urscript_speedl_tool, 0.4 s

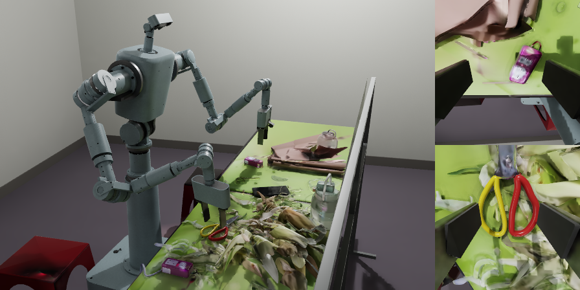R -10 828 1420, 10 99 12, 79 -1 -62, 71. L 242 752 2146, -3 100 2, -33 0 -94, 88. Camera 887, 0 34 94, 100 0 0

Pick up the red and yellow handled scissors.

speedl(in_tool([-0.001, 0.001, 0.016, 0.01, 0.01, 0.00]), a=5) # right
rq_move(96) # right
speedl(in_tool([0.000, 0.000, 0.000, 0.00, 0.00, 0.00]), a=5) # left
rq_move(1) # left
